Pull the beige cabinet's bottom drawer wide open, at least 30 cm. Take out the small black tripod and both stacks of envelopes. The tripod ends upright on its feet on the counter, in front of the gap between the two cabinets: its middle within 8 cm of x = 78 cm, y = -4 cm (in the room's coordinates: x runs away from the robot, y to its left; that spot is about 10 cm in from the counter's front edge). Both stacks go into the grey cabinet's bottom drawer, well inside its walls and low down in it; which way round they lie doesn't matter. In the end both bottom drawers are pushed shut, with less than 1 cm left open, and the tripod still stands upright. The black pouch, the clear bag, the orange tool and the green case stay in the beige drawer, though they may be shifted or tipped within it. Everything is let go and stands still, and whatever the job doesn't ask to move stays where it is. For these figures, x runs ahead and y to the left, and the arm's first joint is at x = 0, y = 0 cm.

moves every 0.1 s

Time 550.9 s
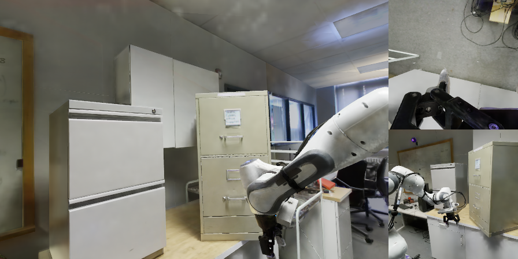C498 R572610422527596506436523426079e608498322

R486494502504496499500
R473488505507492499500
R460483508511489498500
R468484507510491498500
R467482508511491498500
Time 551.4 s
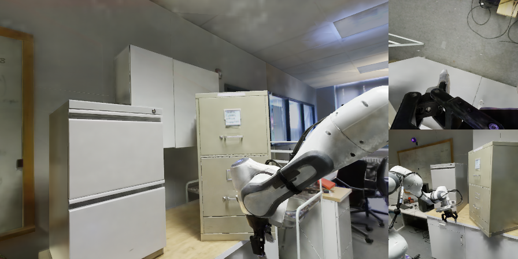C498 R562607423528595515445529422079e607498322

R467481509512491498500
R461478511514489498500
R470482508511492499500
R468481508511492499500
R466480510512491499500
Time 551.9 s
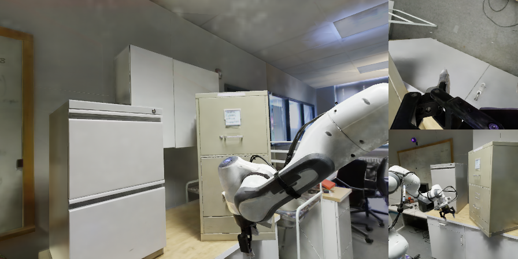C498 R550602425527591530455540420079e605498321

R460478511513489499500
R469483508510492499500
R467483509510492499500
R464483511511491499500
R457481513513489499500
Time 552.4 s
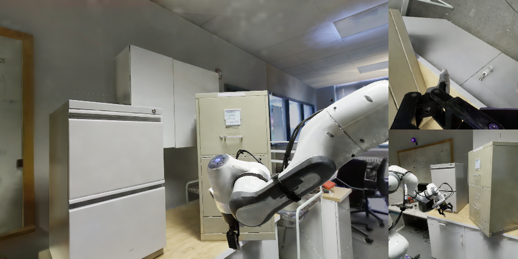C498 R538595427524586545467551421079e604498320

R465486510510492499500
R463486510510491499500
R461484512511490499500
R455481513513489499500
R465486510510492499500
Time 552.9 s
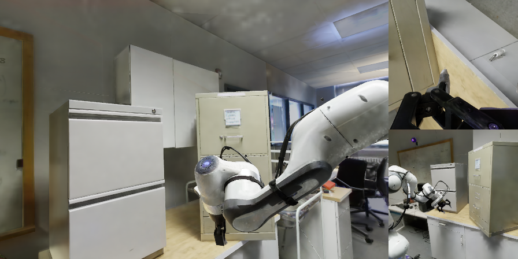C498 R524589430519579559478562424079e601498322

R463485510510491499500
R460484511511490499500
R454481513512489499500
R463486510509492500500
R461486510509491500500
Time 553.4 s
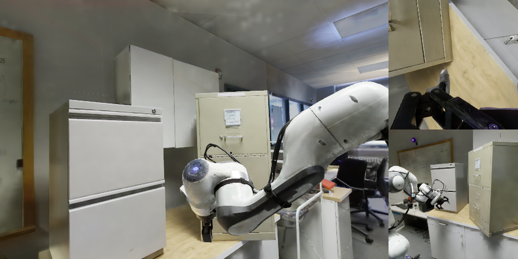C498 R512584432512570570489571430079e598499324

R459484511510490500500
R453481512512488500500
R463486509509491500500
R461486509509491500500
R459484510510490500500
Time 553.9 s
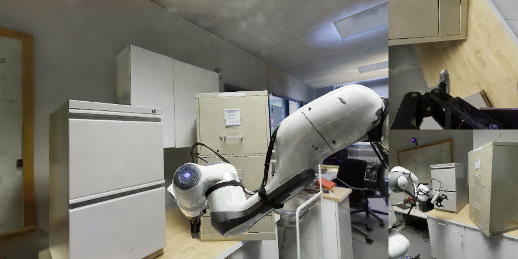C498 R499578434504561579499579438079e594500327

R452480511512489500500
R462485508509491500500
R460486508509491500500
R458484509510490500500
R452481511512488500500
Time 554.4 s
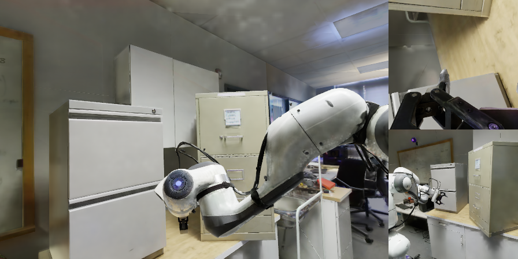C498 R485572436495551586509586450079e590501331

R462486509509491500500
R460486509509491500500
R457484509510489500500
R453481509511488500500
R461485508508491501500
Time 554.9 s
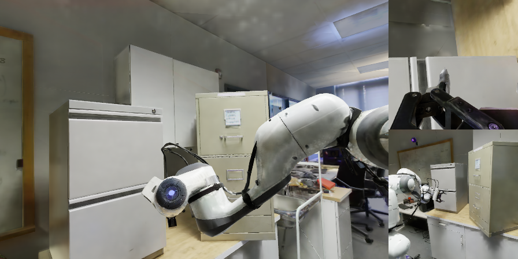C498 R472567438484540590516591463079e585503335

R465487507507492501500
R468489507506492501500
R470489506506493501500
R474490505505494501500
R477492504505495501500
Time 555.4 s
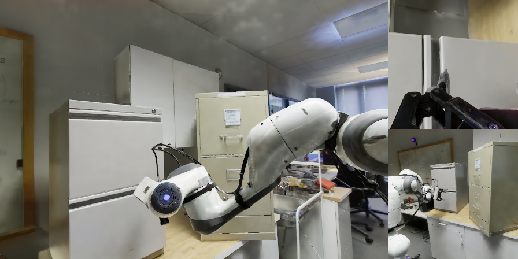C498 R463563440478533592520594471079e582505338

R480493504504495501500
R482493504503495501500
R483494504503496502500
R484493503503496502500
R484494503503496501500
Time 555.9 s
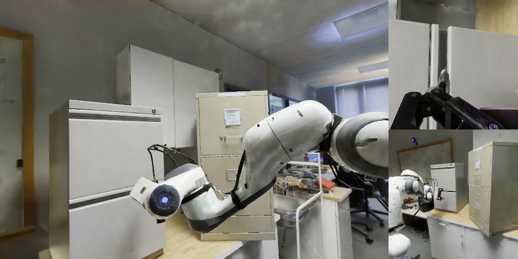C498 R459561441474530592522594475079e580506339

R487495502502497501500
R490496502501498501500
R492497502
R493497502
R494498501
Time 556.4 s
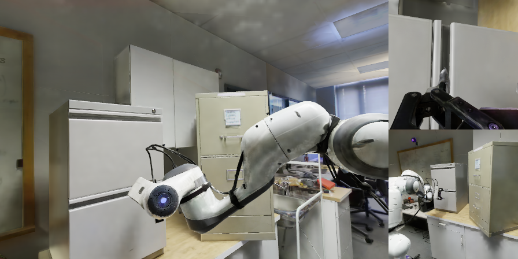C498 R457561441473529592522595476079e579506340

R494498501
R495498501
R496499501
R498499501
hold
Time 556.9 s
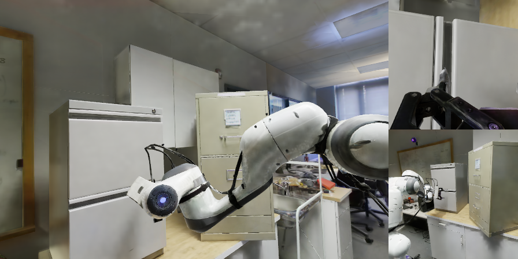C498 R456560441472529592522595477079e579507341

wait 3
R495503507
R490505513
R485508519500499501500
R482510524
R481510524
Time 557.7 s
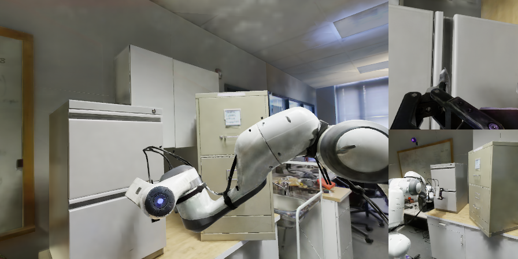C498 R452562446471528591521595477079e576509344

R481508523
R483506518
R486504515
R488502512
R490501511
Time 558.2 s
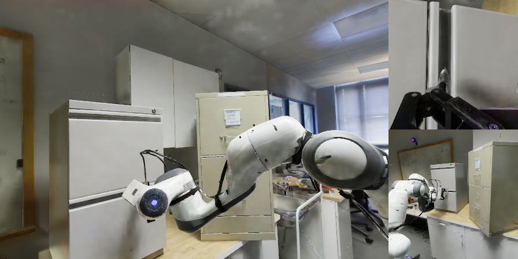C498 R448565451471528591520595477079e571514349

R490501510
R490501510
R490502510
R490502510501499497500
R493506507501499497500
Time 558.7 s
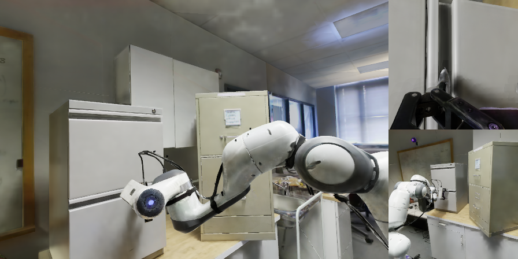C498 R445566454471528591519595477079e569516351

R495510505501500497500
R498520502
R501529500
R503541499
R505553497
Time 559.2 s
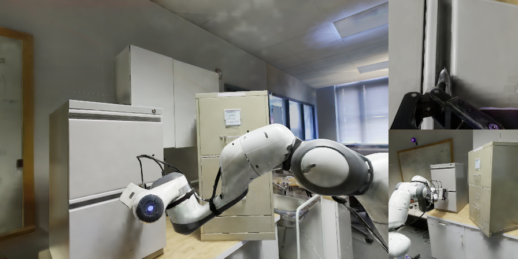C498 R443566455470524592519596481079e567517352

R512553491497501497500
R518553485495501497500
R523553480494501496500
R529553474493501495500
R537553466493502495500
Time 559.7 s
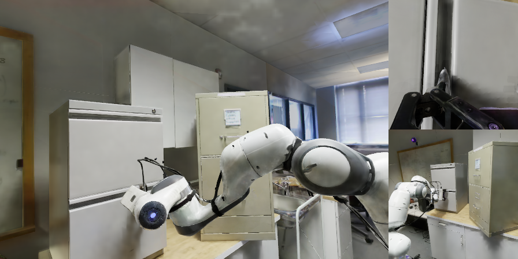C498 R444566455468521593517597484079e568517351

R536553468492502494500
R541553463493502494500
R536553468493502494500
R542553462493502494500
R537553468493502494500
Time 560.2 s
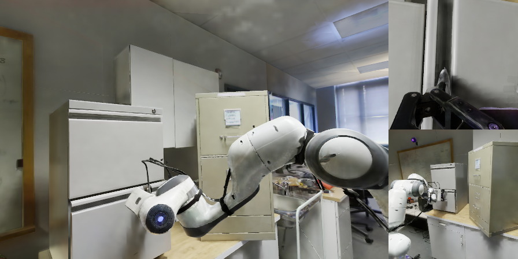C498 R450566449468521593517597484079e572512347

R543553461493502494500
R538553467493502494500
R539553466492502494500
R544553461492502494500
R539553465492502494500
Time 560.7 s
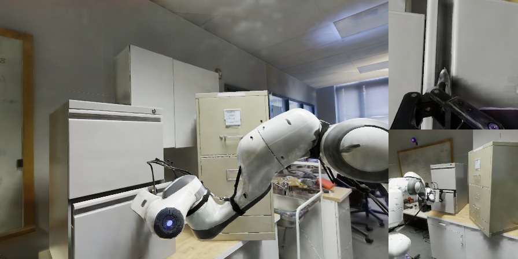C498 R456566442468521592517597484079e577508341

R545553459493502495500
R539553465493502495500
R543553462493502494500
R537553468493502494500
R542553462493502494500
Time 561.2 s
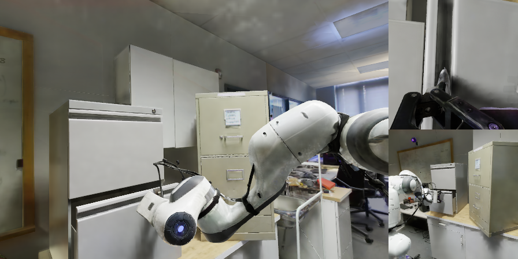C498 R463566436468520592517597484079e583504336

R538553467493503494500
R544553461492503494500
R539553466492503494500
R542553462492502494500
R537553467492503494500
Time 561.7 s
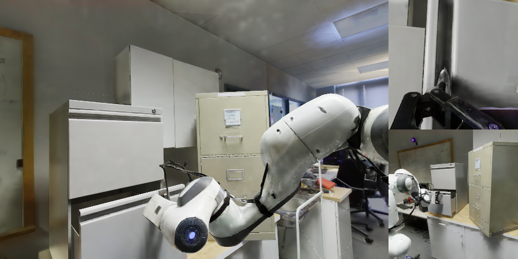C498 R469566429467520592517597485079e588502330

R543553461492503494500
R538553466492503494500
R545553460491503494500
R540553465491503494500
R542553462491503494500
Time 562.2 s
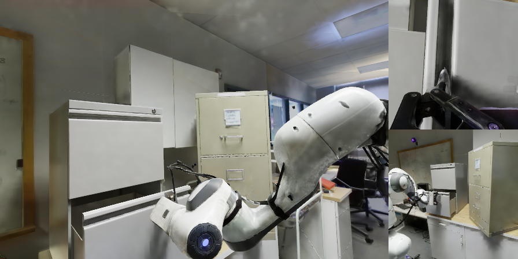C498 R475566423467519592517597486079e593500325

R537553468491503495500
R539553466491503495500
R542553463491503495500
R538553467491503494500
R535537469491503494500
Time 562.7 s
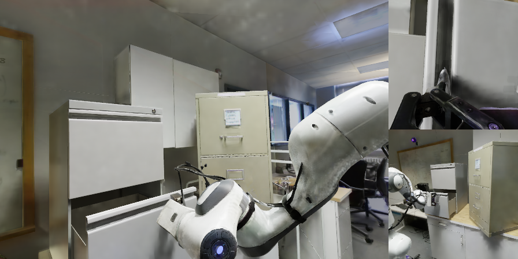C498 R480566417467520592517598485079e599499320

R532522471491503494500
R529506473492503494500
R527491475493502494500
R523491481496502495500
R520492488498502496500
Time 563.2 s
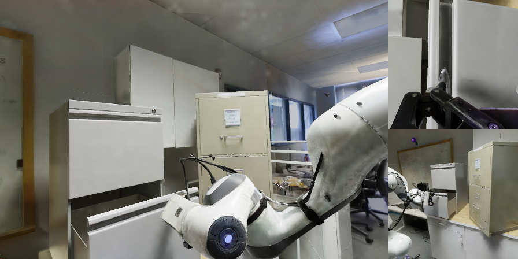C498 R484565411469526591518596479079e605498314

R517498493499502496500
R515503495498502496500
R513504496498502496500
R512503496499501496500
R510501497
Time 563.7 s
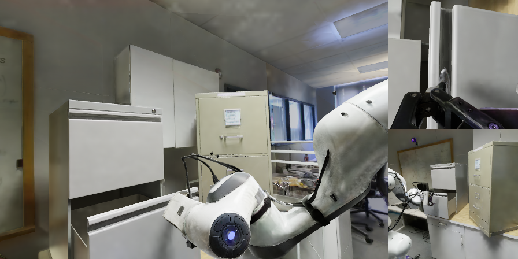C498 R487564410470527591520595478079e607498312

R508500498
R505500499
R502500500
hold
hold
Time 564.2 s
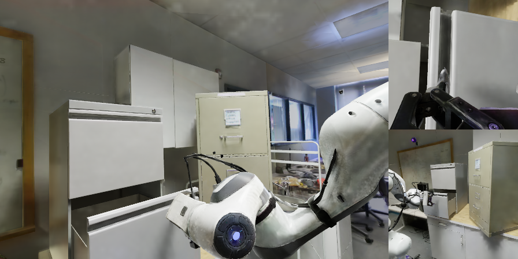C498 R489564409471528591522595478079e608498311

R498500501
R498500501
R498500501
R498500501
R498500501
R498500501
R498500501
R498500501
R498500501
R498500501
R498500501
R498500500
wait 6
R515499505
R529498510
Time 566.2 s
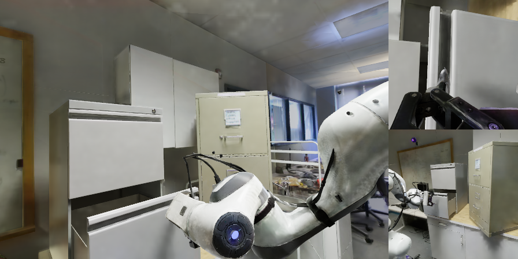C498 R488564409471528591522595478079e608498311

R542496513
R550495517501500500495
R553493519502499500495
R553494519
R549496523501499500490
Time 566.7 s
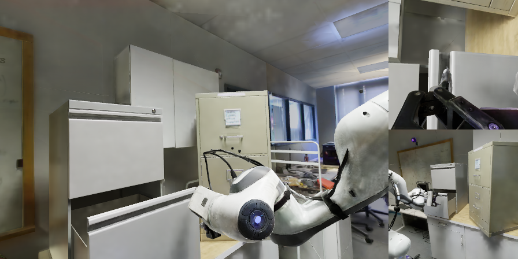C498 R503563419472529592521595476073e614499307

R546499526501499500490
R542501528501499501492
R539503530500499501490
R536504531499500502491
R534504532499501502492
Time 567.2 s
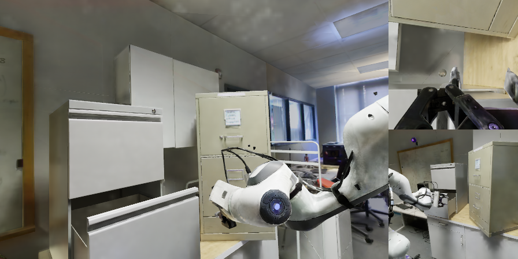C498 R518563432473530592523594476054e617500307

R531504534497504502493
R528504536495506501493
R525506538494507501494
R524508541491510499500
R523510543488512499500
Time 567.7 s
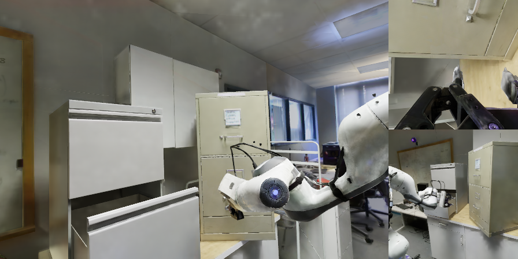C498 R530564445483535592519593468047e615499311

R517509535489511498500
R516510536488512498493
R518511538488513498493
R516509532490512498494
R519510535489513497500
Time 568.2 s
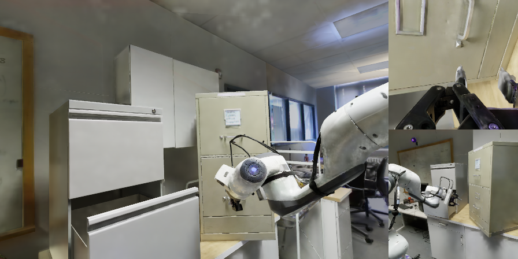C498 R537566458497549587513587452040e610498319

R521511537488515496500
R518509532490513496500
R517509533490513497493
R517509532490512497493
R517509531490512497494
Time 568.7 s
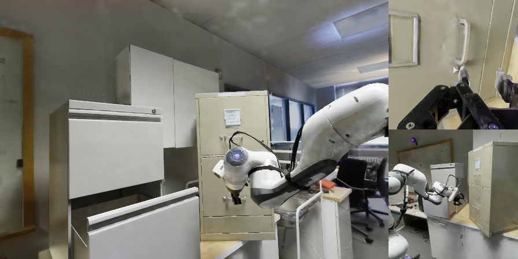C498 R543568468511559580506580441033e605499327

R512507523493509497500
R510506520494508497500
R510506516494507497500
R511505515494507497500
R510504513495507497500
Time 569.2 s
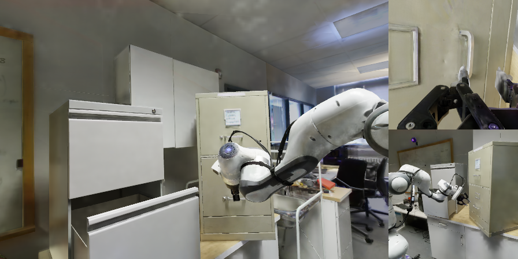C498 R547570476520565573501575434033e600500334

R509504512495506497500
R508504510496505498500
R508504509496505498500
R509504508496505498500
R508504507496505497500
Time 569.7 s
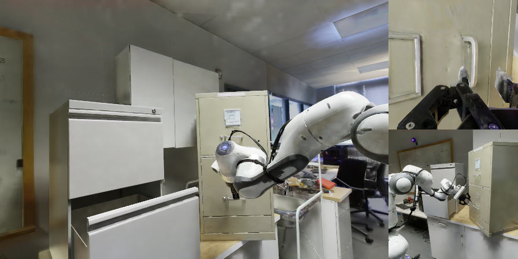C498 R549571480524568570498572431033e598501338

R506503504497503498500
R504502502498502498500
R504502500498502498500
R504502499498502498500
R504502498498502498500
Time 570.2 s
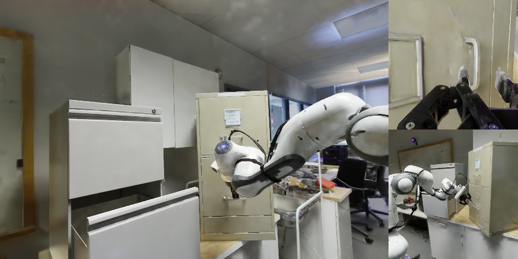C498 R550571482525568569497571430033e597502340

R504502498
R503502498
R501501498
hold
hold
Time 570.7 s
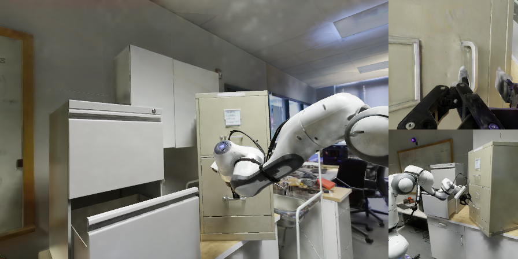C498 R551571481527569567497571429033e597502340

hold
hold
hold
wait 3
R501507507500499500495
R503515515500499500495
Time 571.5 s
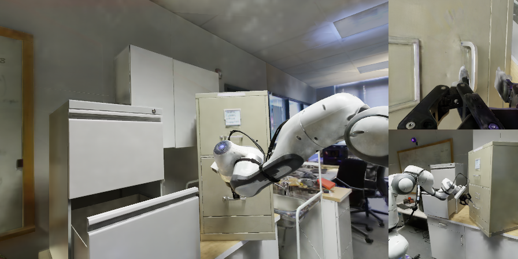C498 R551571481527569567497570429032e597502340

R503520521
R502523525
R502519524
R502515521
R502511518502498501500
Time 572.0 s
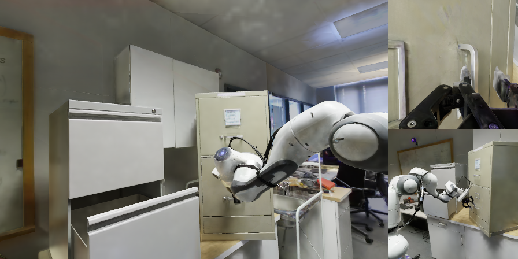C498 R553579487528570566497569428028e594504345

R502508516503498501500
R501505513503498501500
R500502510503498501500
R499500507503498500472
R499499506503498500471
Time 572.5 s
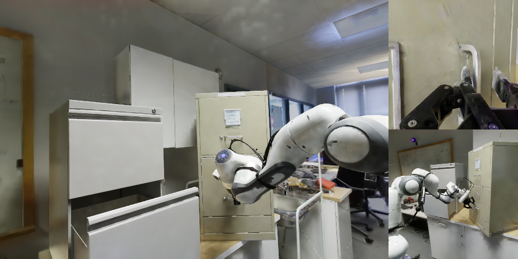C498 R553581490528570566497569428022e593505348

R499498505503498500473
R499500504502499500483
R499502502502499501488
R499502502502499501488
R499502502502499501488
R499502502
R499502502
R499502502
R499502502
R499502492
R499502483
R498502468
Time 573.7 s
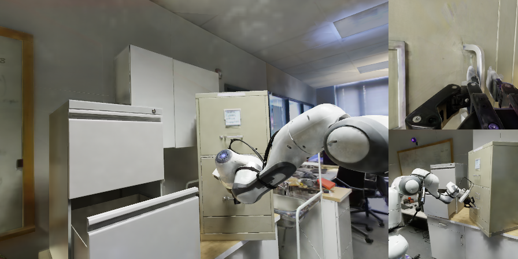C498 R553580490528568568498571429012e593505347

R498502453
R498502438
R498503439
R498503432
R498503427
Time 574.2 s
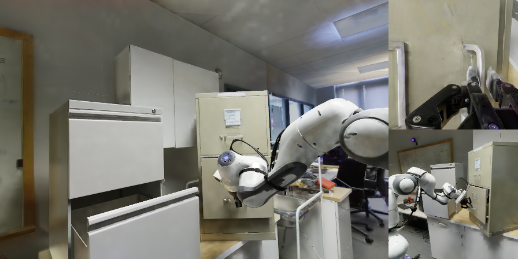C498 R553580481526568569498572430012e597502341

R498503423
R498502432
R498502430
R498502429
R498502426
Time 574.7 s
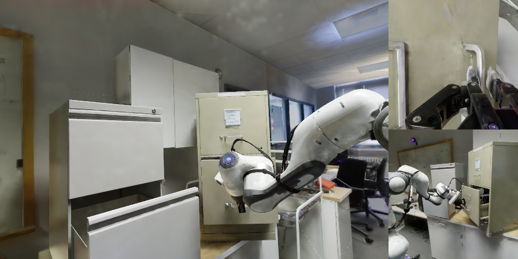C498 R552580467526568568498571430012e602499331

R499502435
R499502433
R499502431
R499502428
R499502436
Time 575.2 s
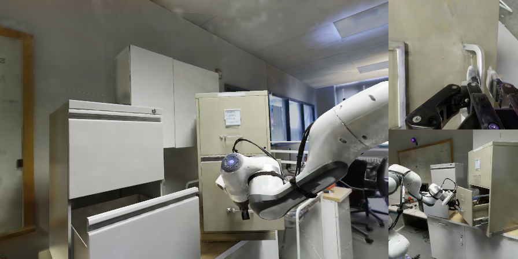C498 R552580450526568568499571430012e609498320

R499503434
R499503432
R500503428
R500503437
R500503434
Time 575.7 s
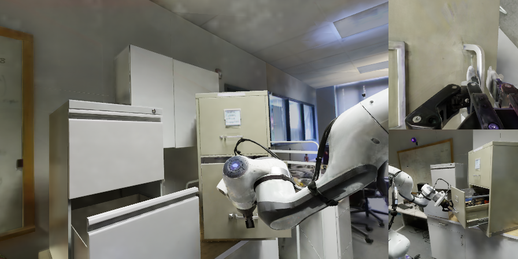C498 R551580435527568569499572430012e615499311

R500503433
R500503429
R500503438
R501503442
R501503446
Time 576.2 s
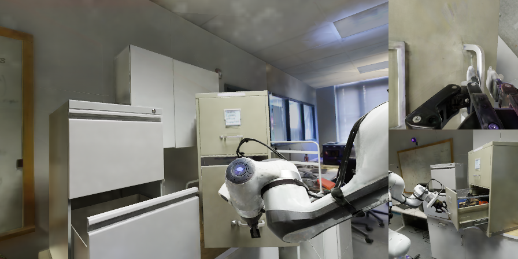C498 R550580421527568569499571430012e622501303

R501503451
R501503453
R502503462
R502503470
R502503476499501501516
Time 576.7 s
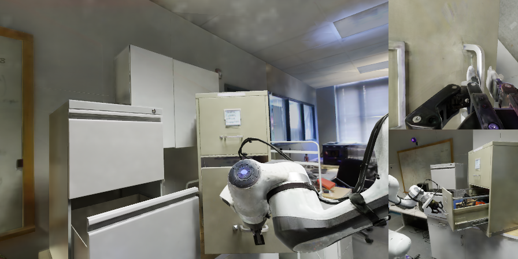C498 R550580411526568569499571430012e626503299

R502503480499501501516
R503502482499501501516
R505501485500501500509
R506500490
R506501494
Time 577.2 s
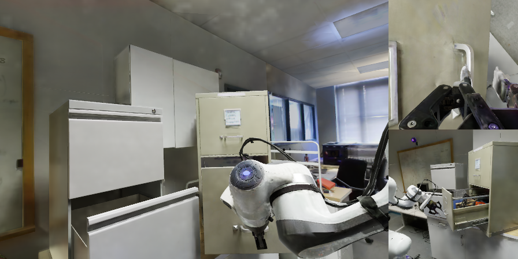C498 R550581407526568568499571429028e628504297

R504501499
R502500502
R500500503
R499500504
R499500504
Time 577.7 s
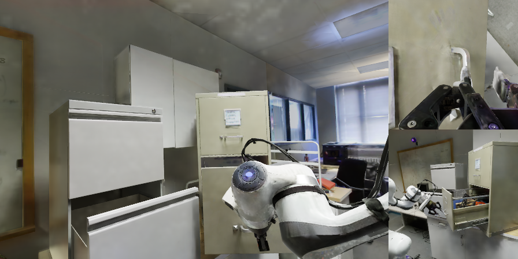C498 R551581406526568568498571429028e629504296

R499500504
R496492496
R493484488
R491470483500500500506
R489458479500500500506
R491446481500499500511
R493440485499498499506
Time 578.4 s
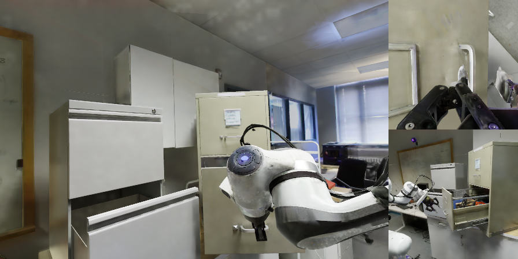C498 R549570401527568568495572431037e632505295

R496455490498497499505
R497473494498497498500
R498489496498498498500
R498497497498498498500
R497498497498498498500
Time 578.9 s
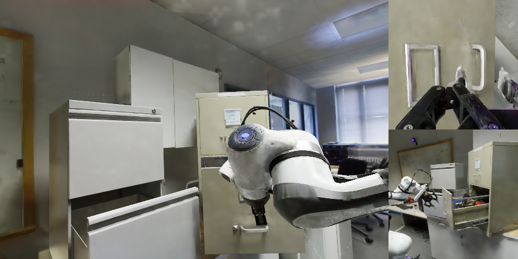C498 R548561399527568568495572430040e634506293

R497498498498498498500
R497498498
R497498499
R498499500
hold
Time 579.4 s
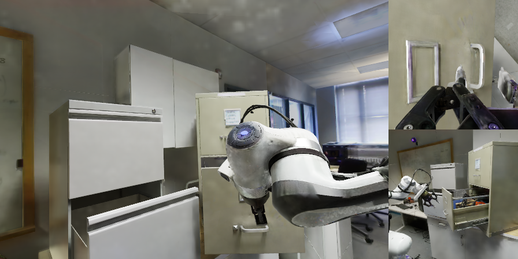C498 R548561399526569568498571429040e633506294

hold
hold
hold
hold
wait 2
R502487501499506505500
